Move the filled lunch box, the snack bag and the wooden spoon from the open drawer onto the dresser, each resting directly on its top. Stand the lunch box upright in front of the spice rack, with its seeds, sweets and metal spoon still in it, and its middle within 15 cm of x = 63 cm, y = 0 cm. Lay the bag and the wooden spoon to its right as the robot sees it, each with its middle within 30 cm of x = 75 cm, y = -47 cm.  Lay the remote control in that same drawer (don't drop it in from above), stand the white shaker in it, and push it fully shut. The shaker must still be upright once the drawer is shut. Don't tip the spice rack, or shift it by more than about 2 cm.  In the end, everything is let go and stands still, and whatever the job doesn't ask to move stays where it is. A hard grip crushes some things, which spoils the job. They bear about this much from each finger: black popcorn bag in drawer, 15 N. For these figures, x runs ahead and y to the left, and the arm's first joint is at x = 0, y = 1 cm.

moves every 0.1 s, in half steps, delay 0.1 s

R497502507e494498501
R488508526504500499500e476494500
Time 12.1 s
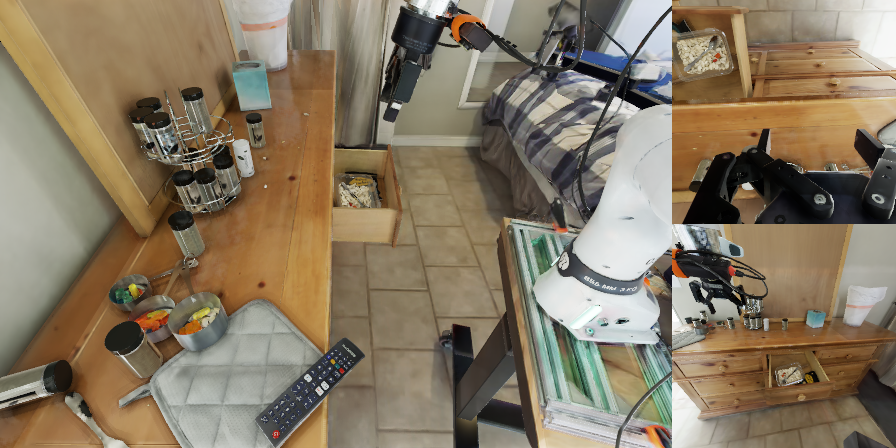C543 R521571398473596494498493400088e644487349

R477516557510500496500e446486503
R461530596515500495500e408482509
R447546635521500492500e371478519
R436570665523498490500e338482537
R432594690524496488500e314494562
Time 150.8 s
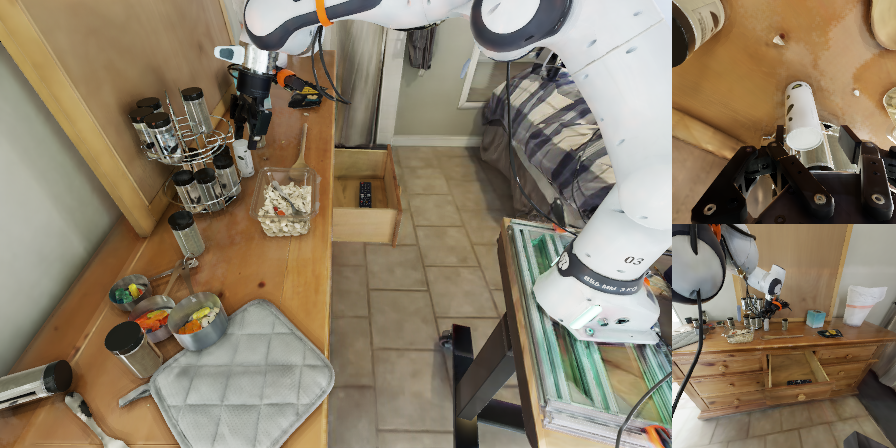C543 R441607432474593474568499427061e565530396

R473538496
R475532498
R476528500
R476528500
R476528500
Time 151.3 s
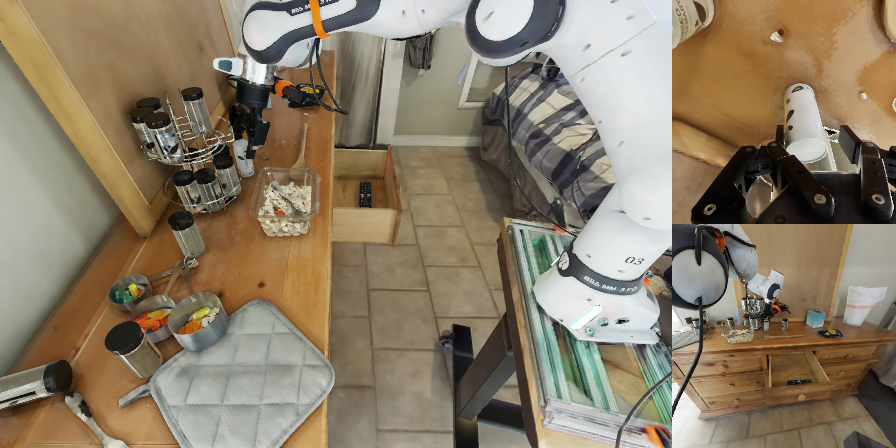C543 R439612430474593474568498427061e564533395

R476528500
R478522502501502504460
R480518503501502504460
R480514503501502504460
R482512503500502502460
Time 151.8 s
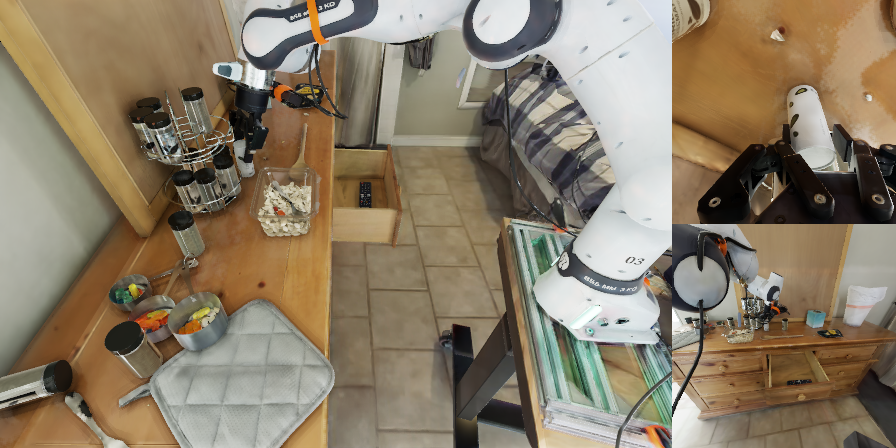C543 R438614430473593474568499426045e564534395

R484512503500502502460
R484512503500500502460
R484512501500500502460
R484512503
R486512502
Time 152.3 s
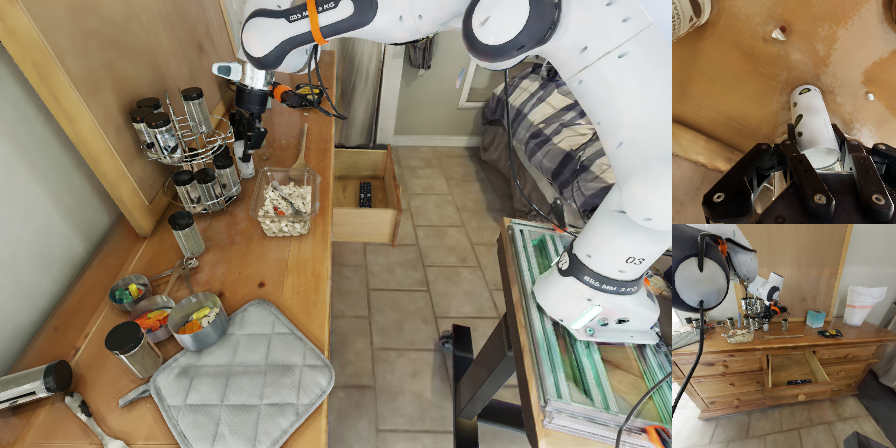C543 R438614430473593474567499426040e563534395

R490512502
R496512503
R500512502
R504510501
R506510499
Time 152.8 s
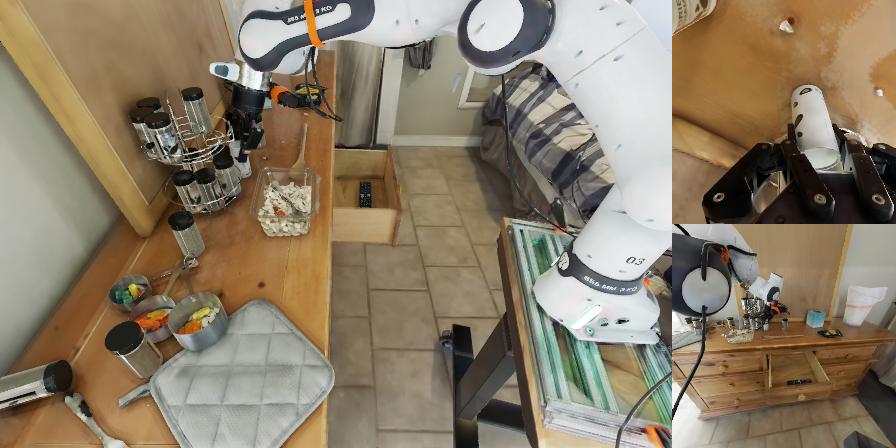C543 R436614430471592474567500426040e562536395

R508510499
R508510499
R508510499
R508510499
R508510499
R515492508
R525472514
R554448532502512498490
R583424549502522498490
R608424553500536498490
R627428542499544496490
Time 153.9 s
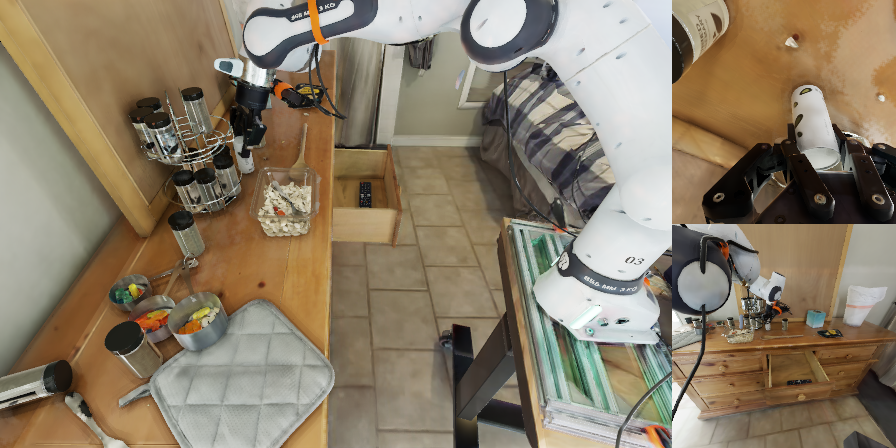C543 R438612436469592477562501422040e565533396

R614444517497536496490
R619458507497538494490
R620466502497542496490
R605470497499536496490
R612470502499538496490
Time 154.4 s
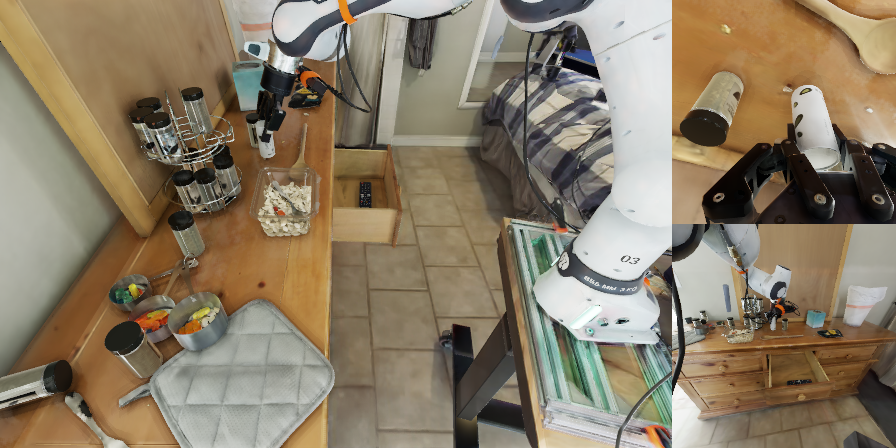C543 R451607445465592484542501409040e575519396

R618470505499544496490
R603468499500536498490
R610468502500540498490
R614468505498544498490
R599470500498536498490
